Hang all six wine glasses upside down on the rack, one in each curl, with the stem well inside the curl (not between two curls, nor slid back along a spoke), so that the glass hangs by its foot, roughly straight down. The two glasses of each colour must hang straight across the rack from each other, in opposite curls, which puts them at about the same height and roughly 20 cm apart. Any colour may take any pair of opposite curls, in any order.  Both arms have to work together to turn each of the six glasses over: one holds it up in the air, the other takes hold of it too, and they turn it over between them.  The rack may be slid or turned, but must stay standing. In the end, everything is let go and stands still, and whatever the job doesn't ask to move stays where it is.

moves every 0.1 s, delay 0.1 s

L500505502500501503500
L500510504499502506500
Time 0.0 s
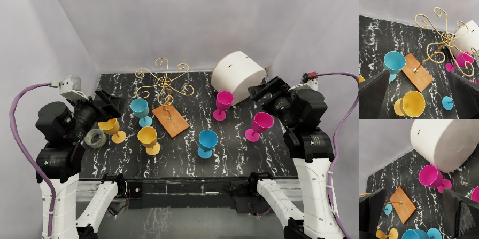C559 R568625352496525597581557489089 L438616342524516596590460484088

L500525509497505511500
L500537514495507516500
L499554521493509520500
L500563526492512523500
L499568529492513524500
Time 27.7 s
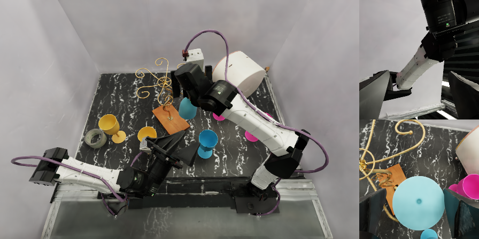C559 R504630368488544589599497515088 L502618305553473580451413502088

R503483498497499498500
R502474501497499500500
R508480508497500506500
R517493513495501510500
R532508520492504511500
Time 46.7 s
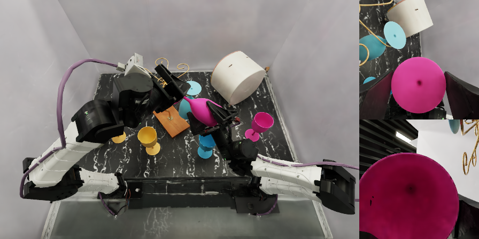C559 R510620333457459580440579508089 L494602338544530584565424492074

R534513502498503508500 L497497502
R543524503497504508500 L496496502
R553532511494511507500 L493493504503497500490
R559535518491517508500 L487486506505495499490
R558527519487526510500 L484482506506494497490
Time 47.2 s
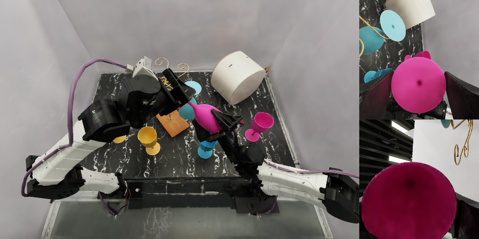C559 R516626329450457576442581508089 L498606336548534580567426491074

R554522518483533511500 L484482506505494497490
R546516508480532512500 L485482506505494497490
R544517501478530511500 L488486505504495497490
R538512491479522510500 L493490504503496498490
R532509486479514510500 L496494503501497499490
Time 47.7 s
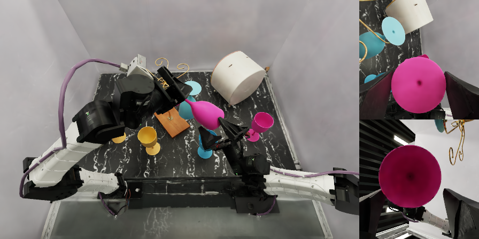C559 R520630323458463583441581506089 L495602337547530583566425490074

R519502481481507507500 L500502503501501505490
R507497481482502505500 L504509503501504510490
R489493486484502498500 L510521506502509520490
R475490490486503494500 L516531508502513528490
R459492496487505489500 L522540508502519535490
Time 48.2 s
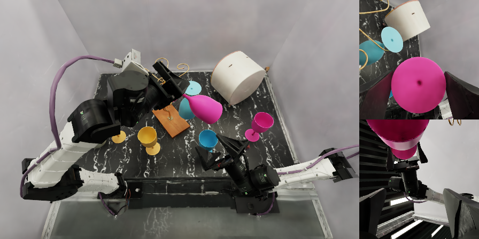C559 R514624304444468577442581491089 L494598339545526585568427487074

R448497498488505486500 L524546505501524539490
R443498502487506486500 L521547502500528540490
R443496505487506488500 L519545500500530539490
R452493508487506492500 L515544498500531538490
R463490513487507495500 L513544497499532538490
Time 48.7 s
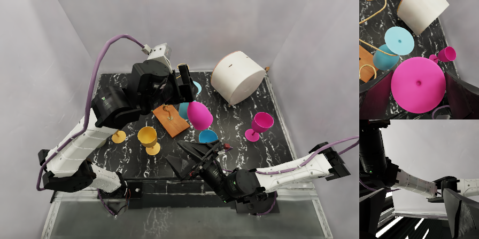C559 R487617295432483571462591485089 L500608344550540577585458468074

R481490520488511500500 L511544497499532537490
R494490526489514503500 L510543498498533536490
R506496528491516505500 L506540500499532534490
R512498530492516506500 L503536501499531532490
R516496531492517507500 L499529503499525525490
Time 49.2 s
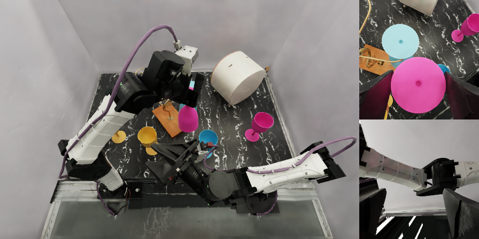C559 R475614291426491567470593479089 L504616347553555564581491442074

R517495531492517508500 L497523504499519518490
R518495531492517508500 L494520505497512512490
R518494531492518509500 L493517506496507508490
R518494529493517508500 L497516503495505505490
R517495524494515507500 L501517499494505505490
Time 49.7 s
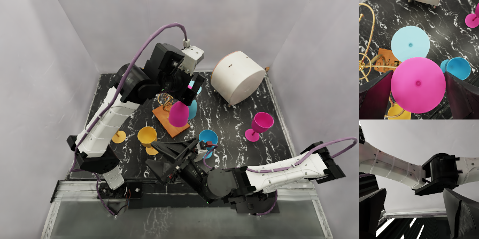C559 R475614293427492568469592478089 L501618352552560561574504433074

R515497520495514505500 L504517495494506504490
R513499516496512503500 L505517494494506504490
R510501513498510501500 L505517494494505504490
R508502510499508499500 L505517494494505504490
R505502507500505499500 L504516495494504504490
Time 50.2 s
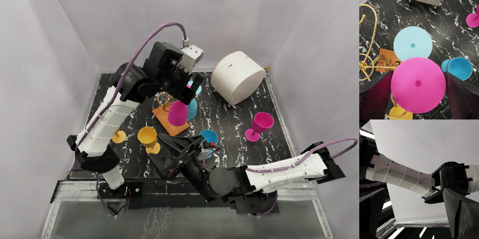C559 R478612297434491575461589477089 L501618353552561560573504432074

R503503504500503498500 L503514496495503504490
R501503501 L501510497497502503490
R500503500 L499503498
R499502499 L499498499
R499502498 L498498499
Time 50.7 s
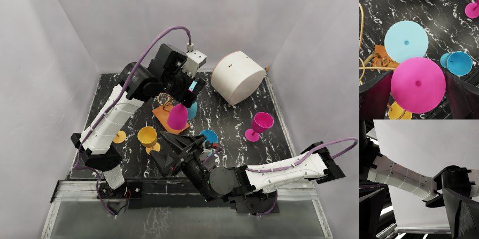C559 R479612299438491578459589478089 L502623352552566554570504429074

R499502498 L499498499
R499502499 L499498500
L499497500
L499497500
L499497500
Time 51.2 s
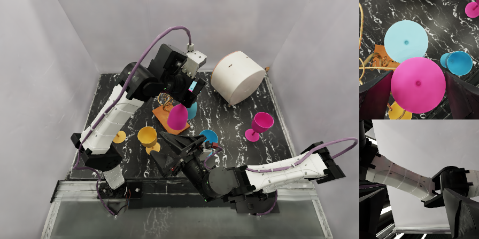C559 R479613299437492578461589478089 L502623352552566554570504429074

L499497500
L499497500
L497495504502498499490
L495493508503497498490
L493491515504496497490
L490489522504496496490
L484488522505496496490
L481487519506498495490
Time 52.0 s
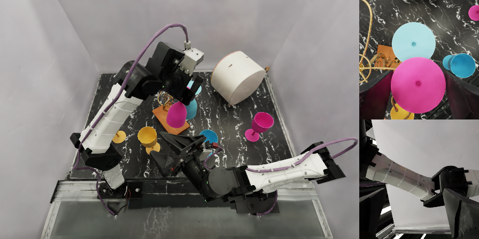C559 R479613299437492578461589478089 L500622355550565557573504431074

L481487515507500494490
L482487512507501494490
L482486510508501493490
L484488508508501493490
L483493502506501493490
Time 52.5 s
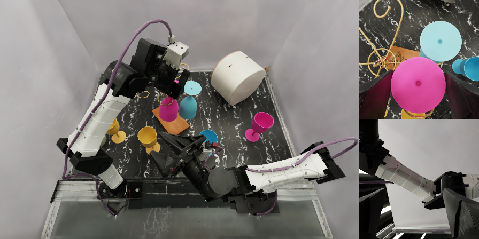C559 R479613299437492577461589478089 L490621360549561562576505435074

L483493498506502493490
L485492493506502493490
L488492489506501493490
L496492484505502493490
L502494482504502493490
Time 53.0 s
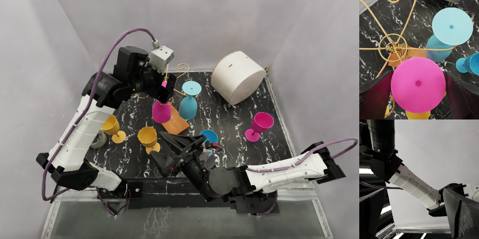C559 R479613299437492577461589478089 L481621357551556565577504436074

L505495484503501494490
L505497487502500495490
L505497489502499495490
L506497491502498495490
L506498491502498495490
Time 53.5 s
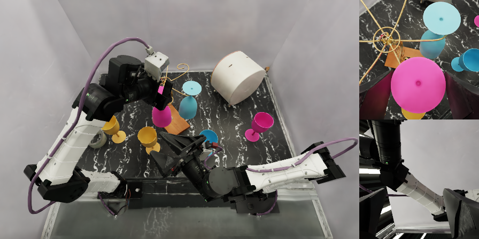C559 R479613299437492577461589478089 L481620351556551566575503434074

L508498492501498496490
L510498494501499496490
L513498495501499496490
L516502500500500496490
L519505504499500496490
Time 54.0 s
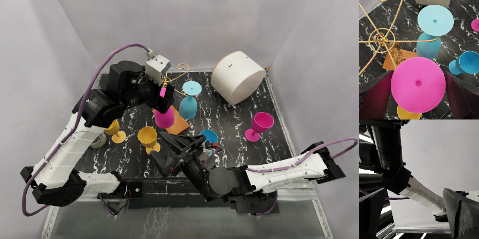C559 R479613299437492577461589478089 L482619348556547568576503435074

L516506508498500497490
L514506511498500497490
L512503511499501498490
L510500510
L509499508
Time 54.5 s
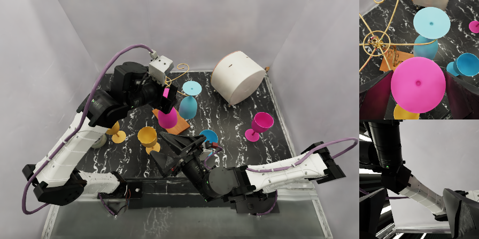C559 R479613299437492577461589478089 L485620349557547567575501434074

L508498507
L507497507
L507496506
L507496506
L507496506
L506496506
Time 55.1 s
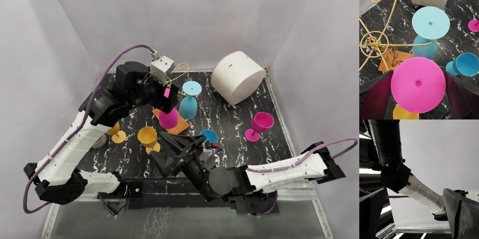C559 R479613299437492577461589478089 L486621349558548566575501434074

L505495504
L502494502
L501495500
L500497500
hold
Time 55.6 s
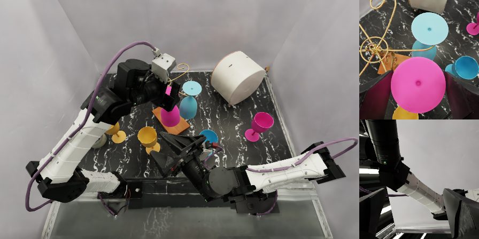C559 R479613299437492577461589478089 L488620351559546566574500433074

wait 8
L500506499
L500511499499500502490
L500510499500500501490
L499509497
L499511497
L498511496
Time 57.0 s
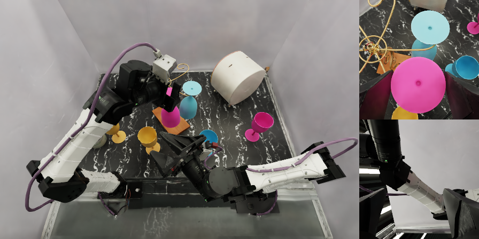C559 R479613299437492577461589478089 L488622351559547566575500434074

L498511496
L498510496
L500507498501500500490
L501505500500500501490
L501503500500500501515
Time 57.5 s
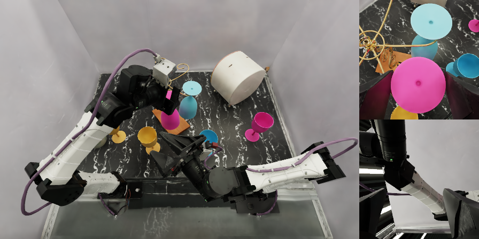C559 R479613299437492577461589478089 L487625350559547566575500434074

L501503500500500501515
L501503500500500501514
L501503500
L501503500
L501504500
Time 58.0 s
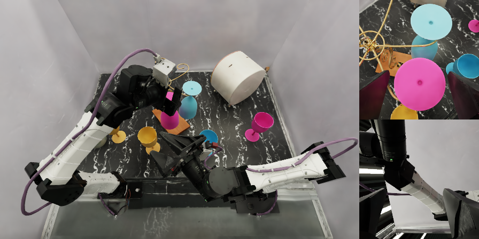C559 R479613299437492577461589478089 L487625350559547566575500434088

L501504500
L500504500
L500504500
L499501499498500502500
L498498497497500504500
L497487497497499503500
L496474496
L484473485501498498500
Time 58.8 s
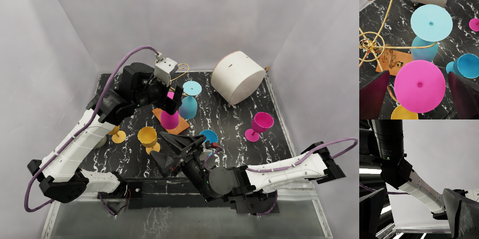C559 R479613299437492577461589478089 L488624351558549565575500434088

L473480475502498496500
L463501466499498498500
L459510462498498500500
L456527461495497503500
L454544463492496505500
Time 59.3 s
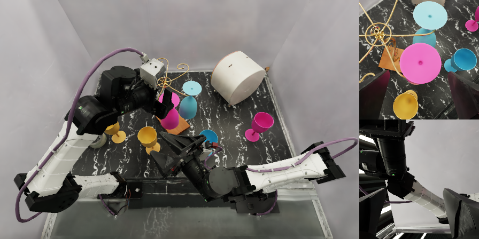C559 R479613299437492577461589478089 L479619342559545567575499434088

L453559464489495507500
L454563465489495507500
L457563467490495507500
L460565469491495507500
L465567474491495506500
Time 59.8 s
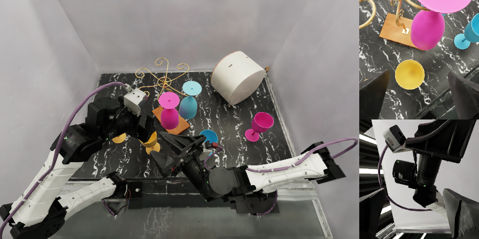C559 R479613299437492577461589478089 L462639330550555567580500440088

L469568478492496506500
L476565487494496505500
L485561494495497504500
L492547498497499503500
L496532500498500501500
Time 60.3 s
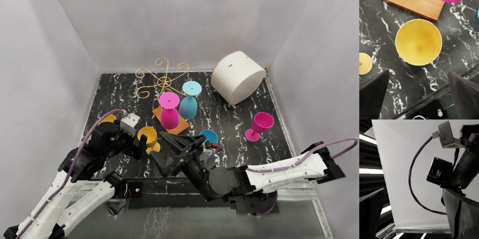C559 R479613299437492577461589478089 L451665323541564565585500447088

L499514501
L501504501
L502500499
L502500499
L501501498
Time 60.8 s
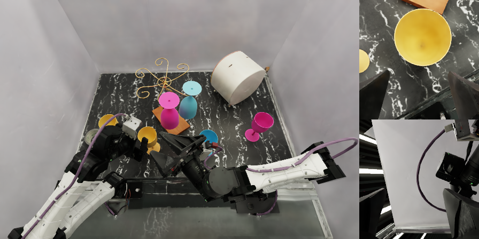C559 R479613299437492577461589478089 L450671324539565566586500449088

L501501498
L500502498
L500502498
L500502498
hold
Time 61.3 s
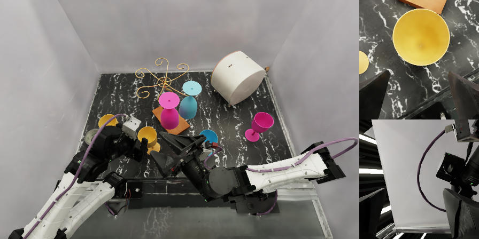C559 R479613299437492577461589478089 L450671324541564565585500447088

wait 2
L503504505499499501500
L506507510499497501500
L512511517500497500500
L516513522501497500500
L516515525502497499500
L516514527503497498500
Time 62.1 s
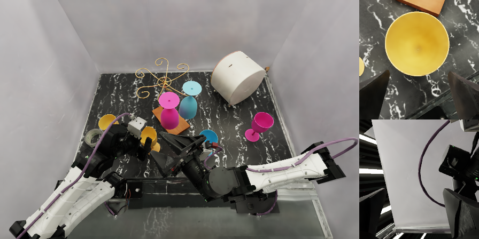C559 R479613299437492577461589478089 L453676326541566563584500446088

L514513526503497498500
L513512525503497498500
L511511523503497498500
L510511521502497498500
L507510516501497499500
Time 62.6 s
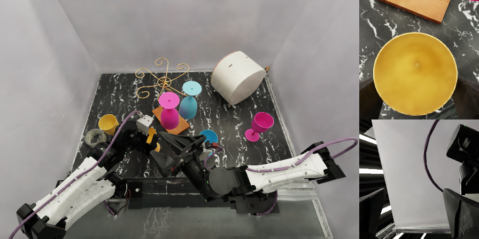C559 R479613299437492577461589478089 L458683333540567562584500446088

L505509512500498500500
L503500508502498499500
L501493506504498498500
L500491505504498498485
L500492504503498498485
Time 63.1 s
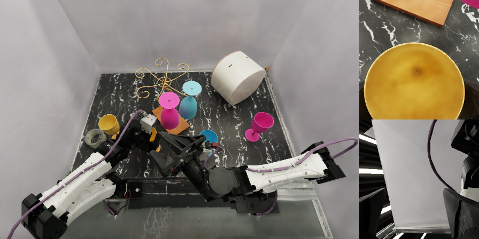C559 R479613299437492577461589478089 L459686336540568562584500446086

L500495504502498499489
L500496503502498499493
L499496504502498499493
L499496504502498499493
L500497503
L500497503
L498493500499498500490
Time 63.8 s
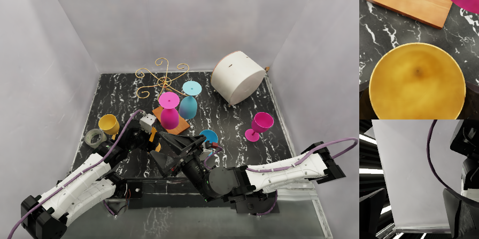C559 R479613299437492577461589478089 L460685336541566563584500446080

L496490496497499502490
L495477491498499500490
L494462486499499498504
L493443479499497493500
L490431471497495489490
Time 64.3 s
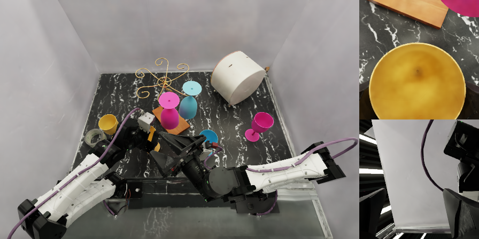C559 R479613299437492577461589478089 L459679334541566563584499446080

L490425467491491486490
L491425466485487484490
L496426467480486481504
L501429469477486479500
L505433472475486476490
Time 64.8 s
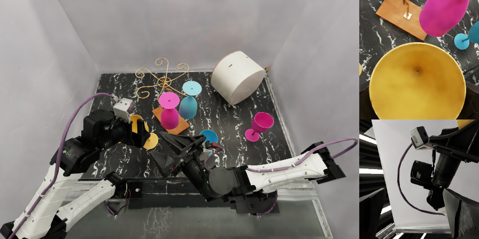C559 R479613299437492577461589478089 L456644327546556569588480458080

L508432473475485473490
L509433477476484470490
L509433481476483469504
L507437492480481469500
L507440501483480470490
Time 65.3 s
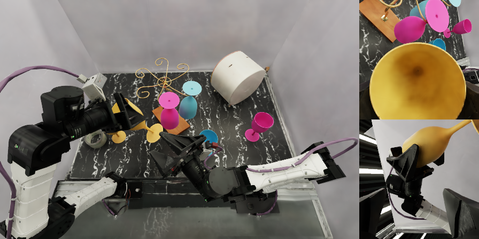C559 R479613299437492577461589478089 L458613323551551570581444482080

R504496507499504504500 L508451513488480475490
R507491514498508507500 L507458522492481479490
R513488529496517512500 L506474521495486486504
R516488541495524515500 L505485517497490492500
R514493548494527516500 L503494507498495496490
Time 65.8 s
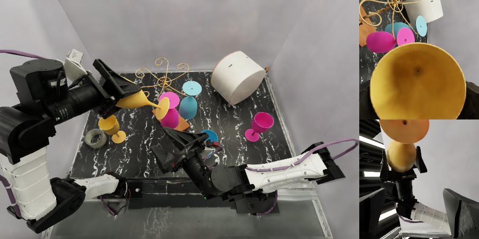C559 R481611303444489582453586480089 L461595329548543576563423504080

R511496550494528515500 L501494503499497498490
R506497538496521511500 L498493498
R501495527497515508500 L498494498501499499504
R501492513498508506500
R501490506499504505500 L500500499499500500490
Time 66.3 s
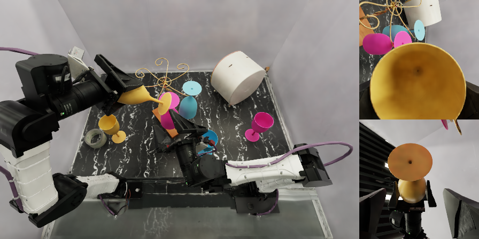C559 R483613319469488594440580491089 L462594331547543577561421507080

R500492502499502503500
R499494501
R498495501 L500501499500500501504
R498496501 L500501500
R497497500 L500500500500500500490
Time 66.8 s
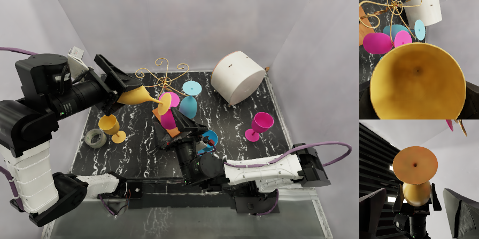C559 R484611319472488595437578492089 L461594331547544577561421508080

R497500500
R498502500
R499502500 L501500500500501500504
hold
L501500500500501500490
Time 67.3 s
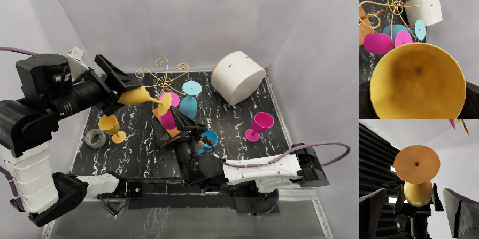C559 R483610320473488595437577492089 L461594331547544577561421508080

L499502498500499500490
L497503496500497501490
L499504493500498501504
L501504490500499501500
R497500501501498500500 L502504495500499501490
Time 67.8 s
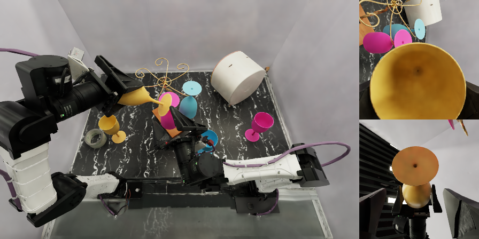C559 R483611320473488595438578492089 L462594330547543577562422507080

R494501503502497500500 L502503502
R493501508502496500500 L500504506
R492501512502496501500 L500504507499498501504
R491502514502495500500 L500503505
R491502514502495500500 L500503504499499501490
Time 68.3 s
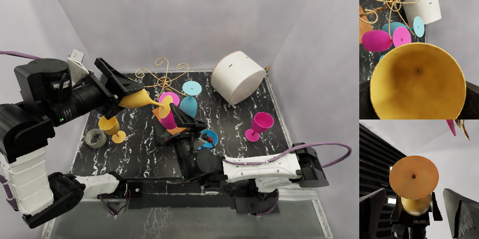C559 R483611323473487596438578493089 L463593328547543577562421506080

R491502513502495500500 L501502503
R492501513502495501500 L501502502
R492501513502495501500 L500501501500499500504
R493501513502495501500
R494501510502495500500 L498500501500499500490
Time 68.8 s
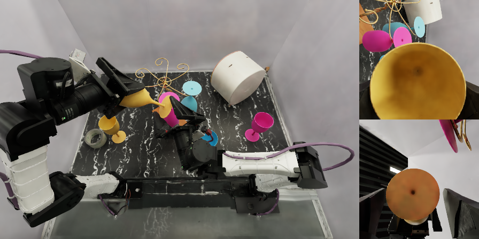C559 R483612330473486595438578494089 L463594329547544577562422507080

R495500508501496500500
R497499504501497501500
R499498501501499501500 L501501500500500500504
R500497499501499502468
R499497499501499502468 L501501500500500500490
